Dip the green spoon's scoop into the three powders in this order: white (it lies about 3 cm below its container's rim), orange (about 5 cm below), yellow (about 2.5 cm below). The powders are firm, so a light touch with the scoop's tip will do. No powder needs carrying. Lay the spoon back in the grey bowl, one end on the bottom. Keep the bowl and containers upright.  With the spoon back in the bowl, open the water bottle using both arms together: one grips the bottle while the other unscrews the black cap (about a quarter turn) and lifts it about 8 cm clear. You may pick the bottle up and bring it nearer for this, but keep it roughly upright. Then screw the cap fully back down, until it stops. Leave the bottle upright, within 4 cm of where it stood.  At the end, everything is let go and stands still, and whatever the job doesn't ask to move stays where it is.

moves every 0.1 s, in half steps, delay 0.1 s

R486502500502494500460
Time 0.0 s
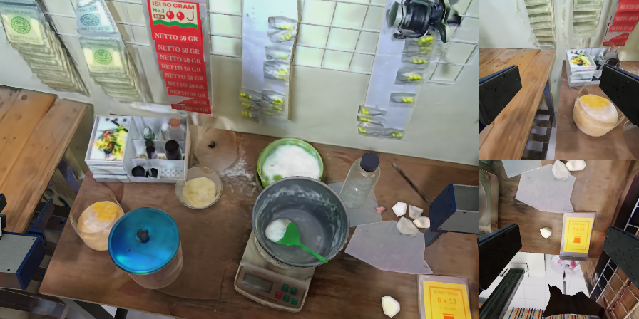C559 R594697324500600502599500489086e595674278 L394700347509538592599501490087e379682204

R470504497504488502460
R439506497508476503463
R415510495513466505476
R397514493515460504490
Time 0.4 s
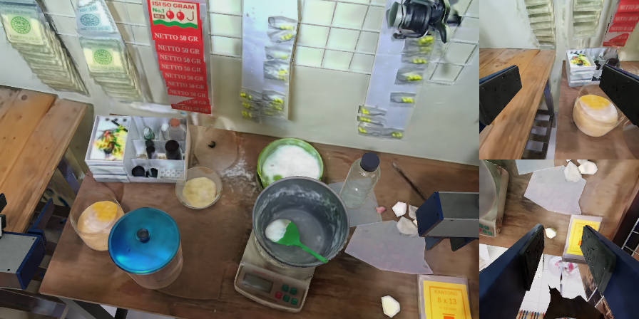C559 R583698324498600508600502504030e591677276 L394700347509538592599501490087e379682204

R386514492515456504500
R383514493517454506500
R384514493517456506500e473520473
R390512492515458506500e479516476
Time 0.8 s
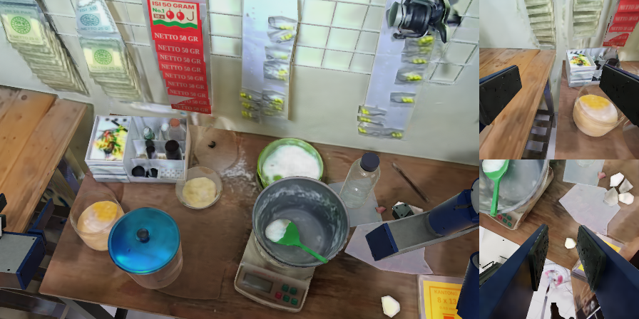C559 R563700323492598517595502532028e584681272 L394700347509538592599501490087e379682204

R396512491515460504500
R415510493512468503500
R433506493508474503500
R453504495506482503500
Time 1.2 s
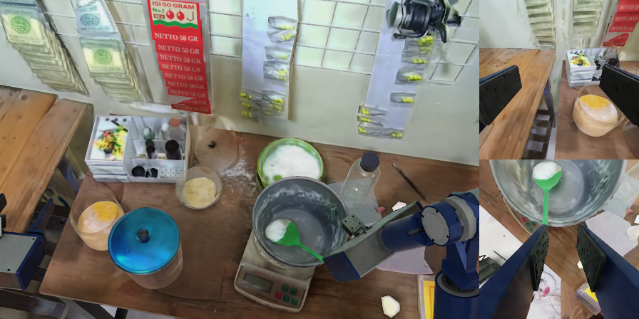C559 R542703322484596523582500558028e580684268 L394700347509538592599501490087e379682204

R469504495504488504500
R486502498502494502500
R494500499
R496500498
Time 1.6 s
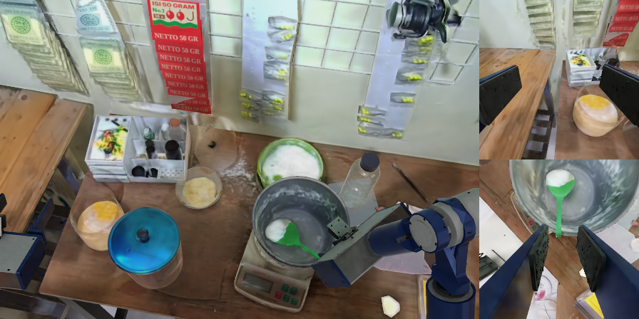C559 R539704322482595524579500561028e578684267 L394700347509538592599501490087e379682204

R496500498
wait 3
R493508507493500495500
R485518514489500491500
R475534527480500484500
R468550534474500479500
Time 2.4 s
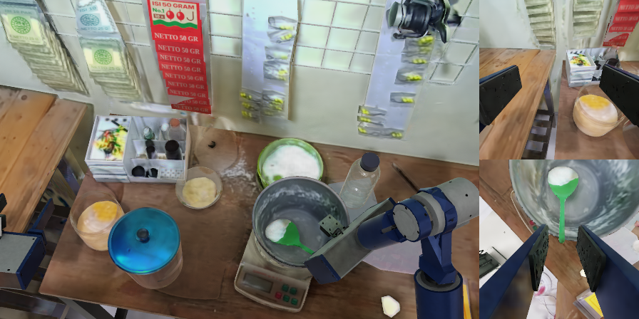C559 R536706323486597518578500562028e576683270 L394700347509538592599501490087e379682204

R475552525482500486500
R485550514491500493500
R493544507
R496536502
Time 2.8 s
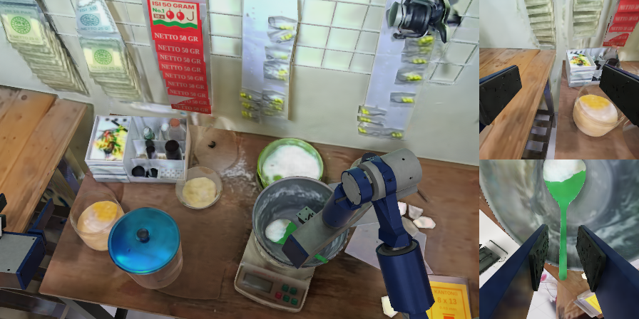C559 R532718329495600507579500562028e570679275 L394700347509538592599501490087e379682204

R500526500
R500520500
R500510500
hold
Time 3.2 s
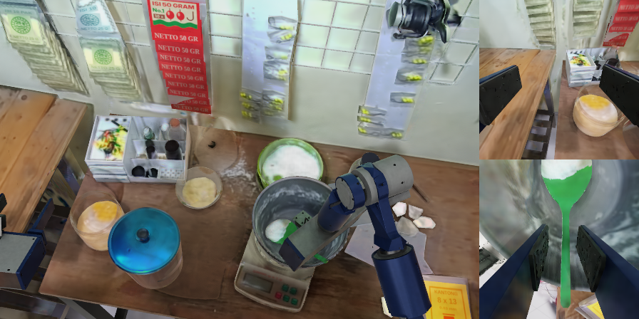C559 R531722329495600507579500562028e570680273 L394700347509538592599501490087e379682204

hold
hold
R502502500500500500472
R500502500500500500472
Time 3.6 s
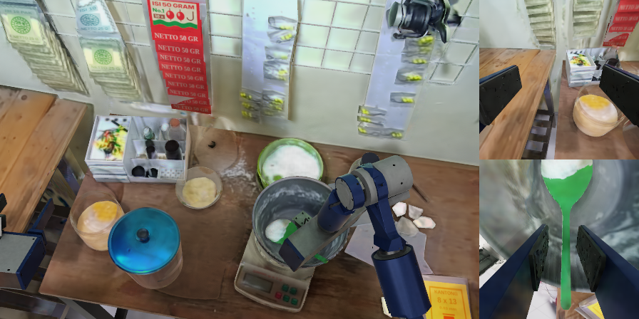C559 R531722329495600507579500562011e570680273 L394700347509538592599501490087e379682204

R500500500500500500490
R500500500500500500490
R500500500500500500490
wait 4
R500484500
R500468500
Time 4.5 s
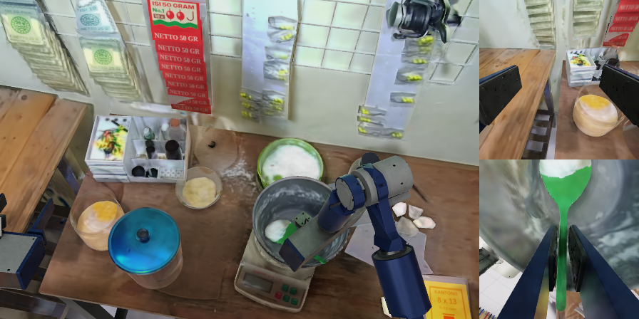C559 R532722328495600506579500562011e570679274 L394700347509538592599501490087e379682204

R512438517497482494490
R524412536495462489490
R529396563494444485490
R531396577492434483490
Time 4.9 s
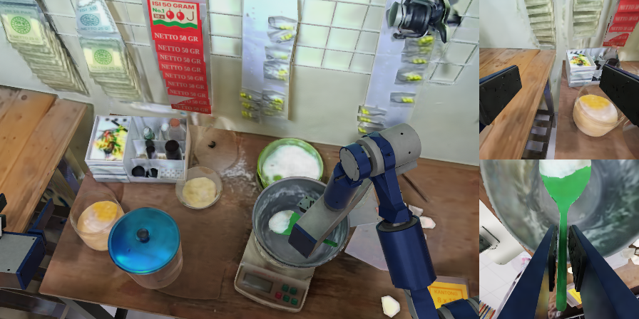C559 R536705335501600502560498580011e570666287 L394700347509538592599501490087e379682204

R524404586494430479490
R516412591497428474490
R504426594503428472490
R497440597509430471490
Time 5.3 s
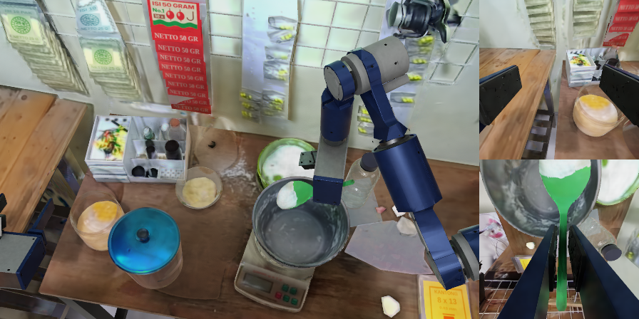C559 R539689351516599502515495599011e569644301 L394700347509538592599501490087e379682204

R490456592513432468490
R486464588517432468490
R481476581519432468490
R478484577521432468490
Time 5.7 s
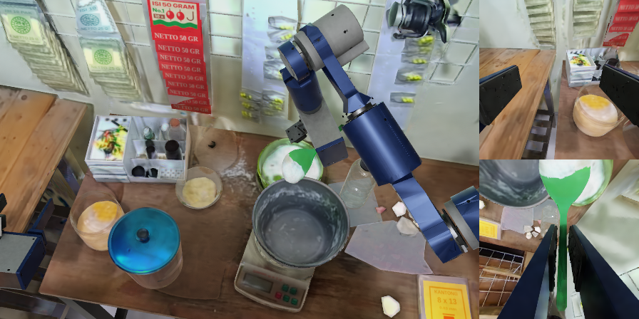C559 R536680373533590528455489589011e563630304 L394700347509538592599501490087e379682204

R473494567523434469490
R473500561521436470490
R478516553519438470490
R477526547519438474490
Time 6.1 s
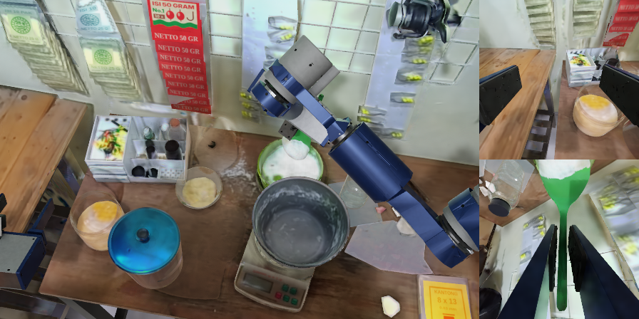C559 R531680386531576557417493555011e566634304 L394700347509538592599501490087e379682204

R484554536516448478490
R491574527514458482490
R498590518509472491490
R503598512504484498490
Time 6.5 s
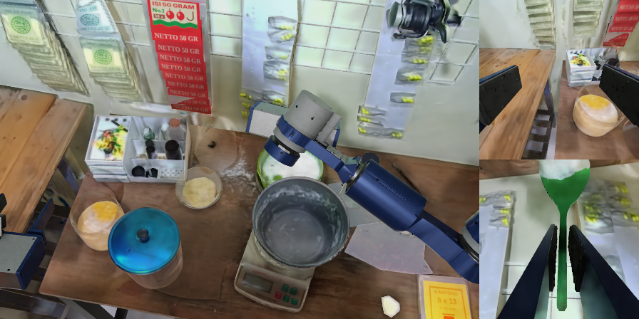C559 R528691392520566572404500527010e574642302 L394700347509538592599501490087e379682204

R503588506502492500490
R504574504500496500490
R502548502
R500530500
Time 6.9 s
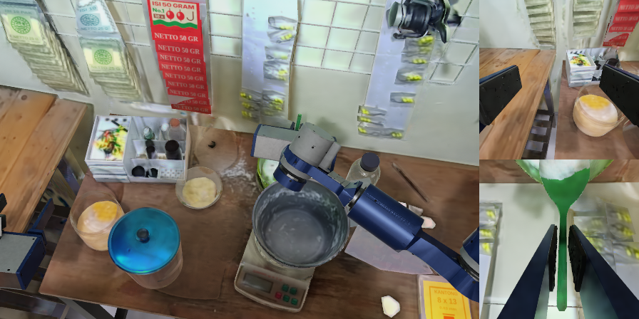C559 R529709394516566574402500521010e577649298 L394700347509538592599501490087e379682204

R500514500
hold
hold
hold
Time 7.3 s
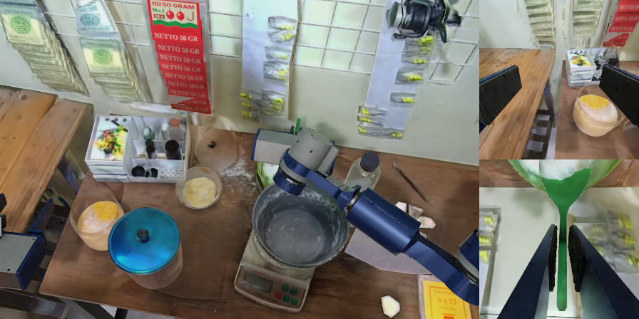C559 R528710394516565574402500521010e576651298 L394700347509538592599501490087e379682204

R500502500
R500504500
R500504500
R498504500
R500506500
R500506500
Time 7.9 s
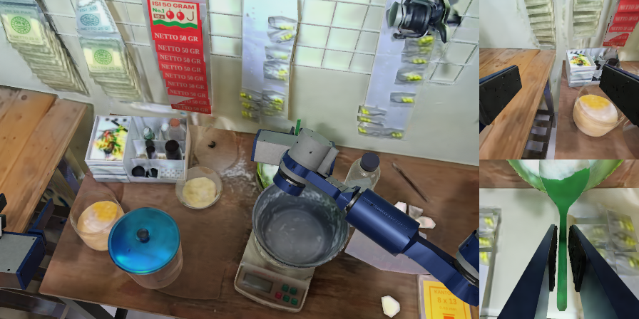C559 R528711394516565574402500521010e576651297 L394700347509538592599501490087e379682204

R500504500
R500500500
hold
hold
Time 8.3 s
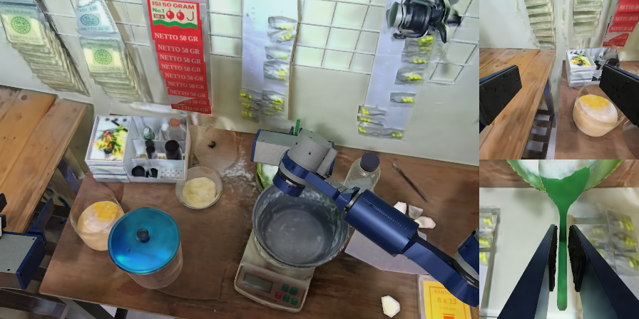C559 R528711394516565574402500521010e576651298 L394700347509538592599501490087e379682204

hold
R500484500
R500468500
R494440497500496500490
R485414496502494500490
R463410490502486500490
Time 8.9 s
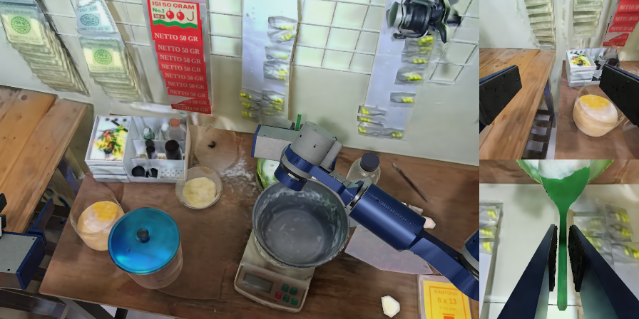C559 R528703393515566574402500519010e578648299 L394700347509538592599501490087e379682204

R441418480502476502490
R411438474504470502490
R388456468504466500490
R371474466502466502490
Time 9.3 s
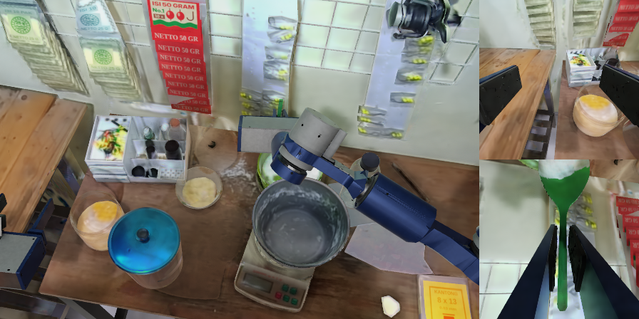C559 R513689389501564577400500502010e578643301 L394700347509538592599501490087e379682204

R368488466502468502490
R365494465504466502490
R365494465504466502490
R367494464502468502490
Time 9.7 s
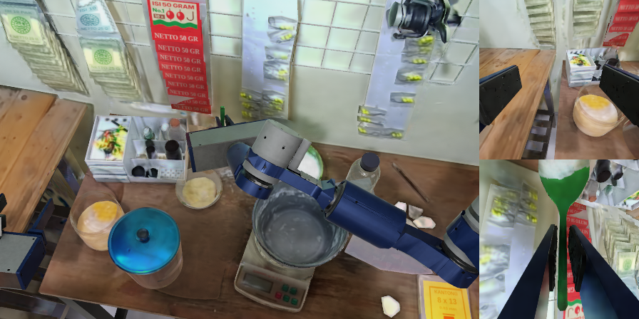C559 R481685381478562576404499473010e566642301 L394700347509538592599501490087e379682204

R367494462502466502490
R367494464502466502490
R367496464502468502490
R371498458504470502490
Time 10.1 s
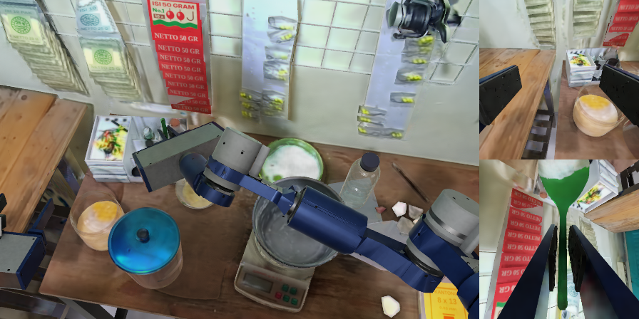C559 R457684375462561570412500453010e555641299 L394700347509538592599501490087e379682204

R376498453502470502490
R387502442502474502490
R396506435502478502490
R414516435502482500490
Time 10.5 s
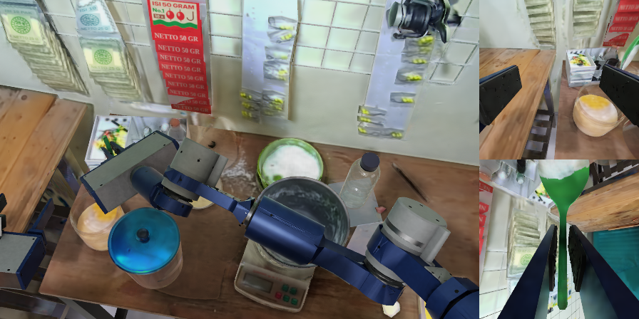C559 R432685364448559562423500436010e542640295 L394700347509538592599501490087e379682204

R429524437500486500490
R453550461500492500490e468500479
R474572481500496500490e476506483
R491576495
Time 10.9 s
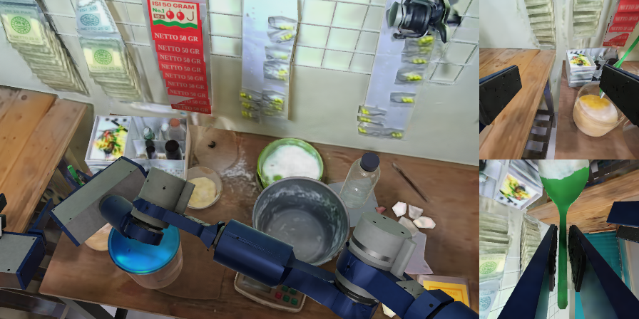C559 R419696354443559558429500430010e532641289 L394700347509538592599501490087e379682204

R496568496
R500548498
R500530498
R498514500
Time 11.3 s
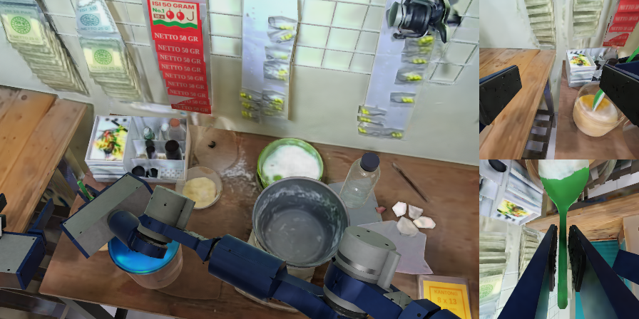C559 R419706354443559557429500429010e530643286 L394700347509538592599501490087e379682204

hold
hold
hold
hold
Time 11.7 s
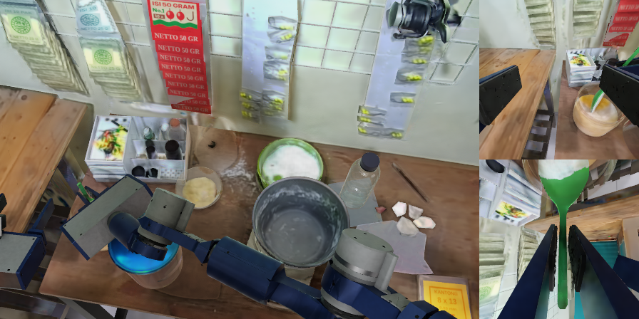C559 R419707354443559557429500429010e529644285 L394700347509538592599501490087e379682204

R500502500
R500504500
R500504500
R500504500
R500506500
R500500500
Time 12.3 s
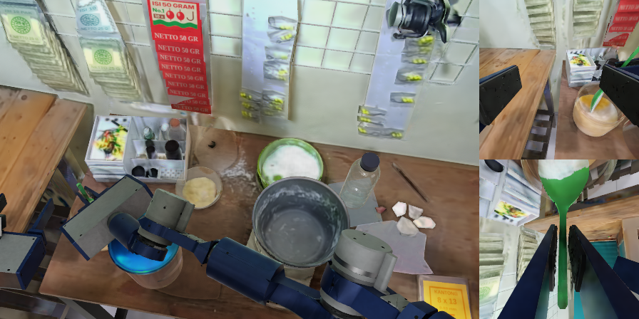C559 R418707353442558557430501429010e529644285 L394700347509538592599501490087e379682204

R500500500
hold
hold
R500486500
R500472500
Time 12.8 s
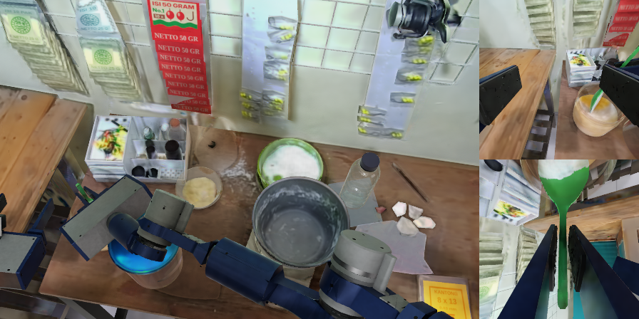C559 R418707353443559557430501429010e529643285 L394700347509538592599501490087e379682204

R502442502
R500414502
R511418509500502500490
R522432514500504500490
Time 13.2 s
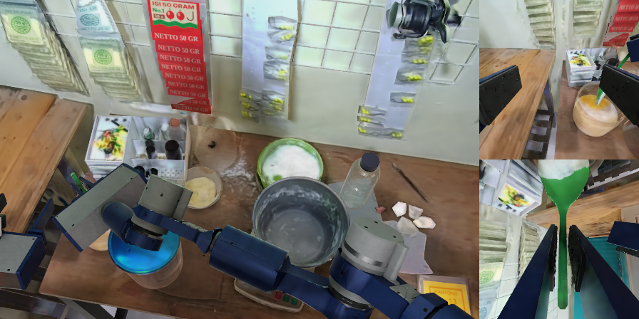C559 R419693354444559557429501430010e533640290 L394700347509538592599501490087e379682204

R552460531500510500490e540478532
R575480546500516500490e552486534
R599494559500520498490
R609498562500522498490
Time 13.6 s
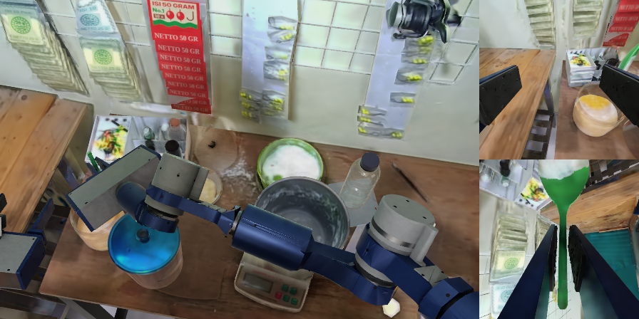C559 R434687362450560563422500438010e543637296 L394700347509538592599501490087e379682204

R613508556500522498490
R612516548498522498490
R611524542498522498490
R611528538500522498490
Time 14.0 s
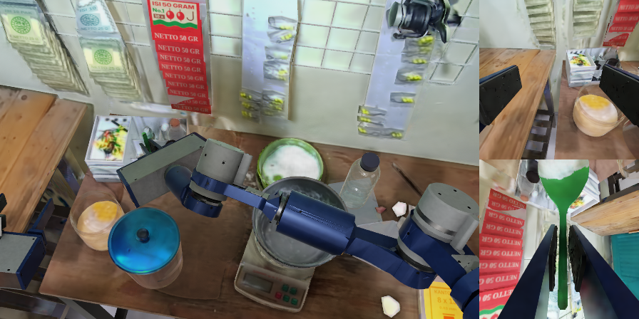C559 R457690373461561569413500451010e556639300 L394700347509538592599501490087e379682204

R592542528500518498490
R573554522500514500490
R542574512500506500490e518546484
R517588504
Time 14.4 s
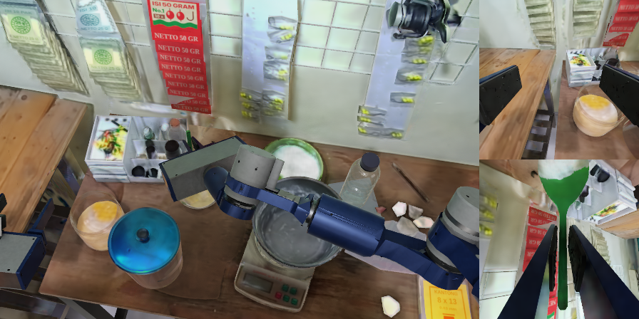C559 R472700377469560573408501460010e564644300 L394700347509538592599501490087e379682204

R502580500
R500566500
R498544498
R498528498
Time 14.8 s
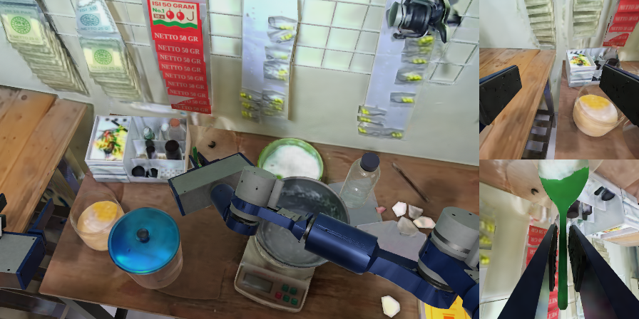C559 R473715377469561573408501460010e564651296 L394700347509538592599501490087e379682204

R498512500
hold
hold
hold
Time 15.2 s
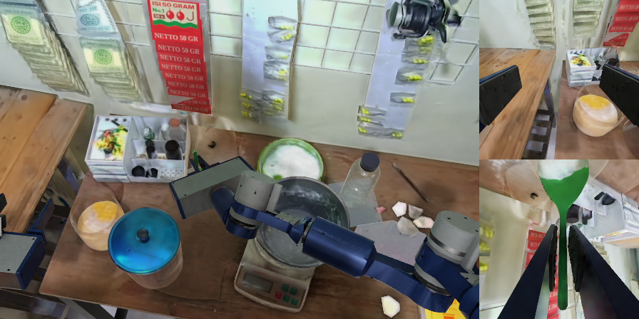C559 R473716377468561573408501460010e563652296 L394700347509538592599501490087e379682204

R500502500
R500504500
R500504498
R500504500
R500506500
R500506500
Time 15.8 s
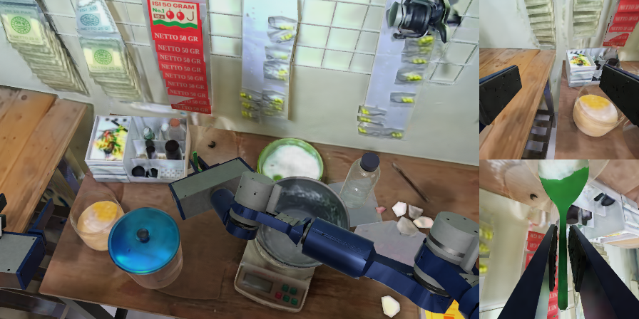C559 R473717377468561573408501460010e563653296 L394700347509538592599501490087e379682204

R500504500
R500500500
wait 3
R500486500
R500468500
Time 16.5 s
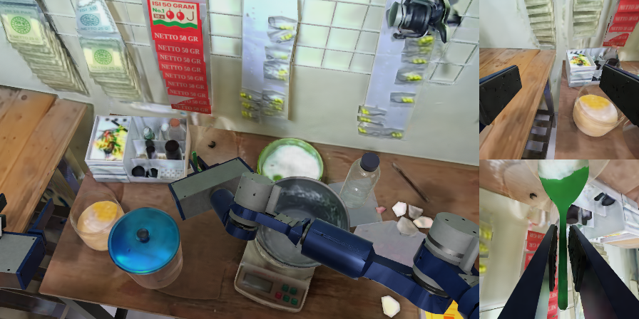C559 R472717377469561573408501460010e563652296 L394700347509538592599501490087e379682204

R502432502
R500400502
R500378502
R500370502
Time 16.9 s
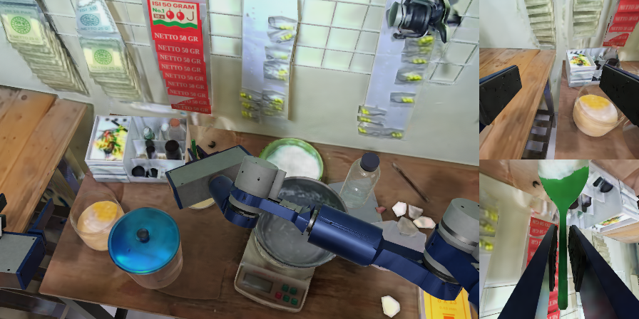C559 R473698377469561573408501460010e566644300 L394700347509538592599501490087e379682204

R516378502498506500490
R532390502496512500490
R576430500486530504490
R614464493478548504490
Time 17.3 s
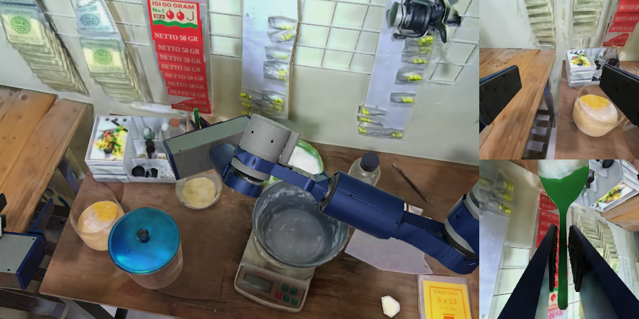C559 R481676377476564573404497471010e569634304 L394700347509538592599501490087e379682204

R629490482476554503490
R627502470476554503490e522504502
R624510456474554505490e522510500
R621514446474556505490
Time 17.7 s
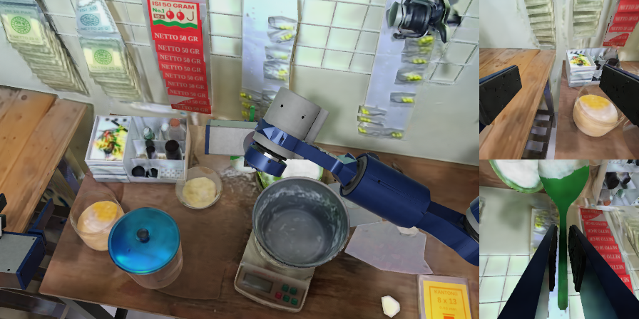C559 R505676372500576565401493508010e573632304 L394700347509538592599501490087e379682204

R613516433475560507490
R606518424475564511490
R592524417477568515490
R579528413480570516490
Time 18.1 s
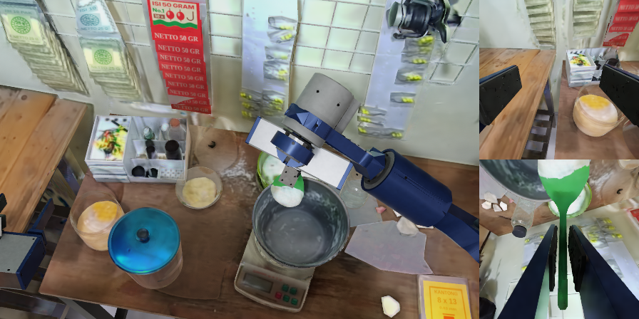C559 R528680357520587545416491554010e578635304 L394700347509538592599501490087e379682204

R557532415482570520490
R540534421486572522490
R521538431488572523490
R509542439491572525490
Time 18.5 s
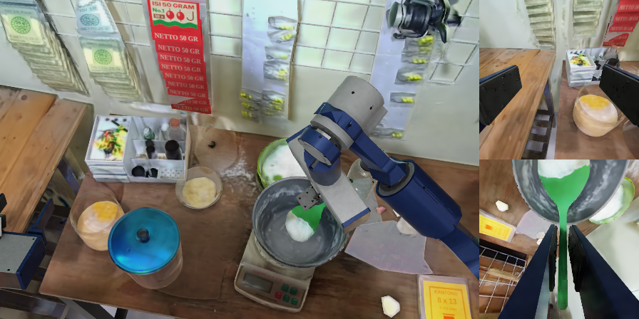C559 R539686340524595522458490590010e580644300 L394700347509538592599501490087e379682204

R497544450495572525490e488572465
R488546461497572525490e484572462
R479544470499572526490
R476542479499572526490
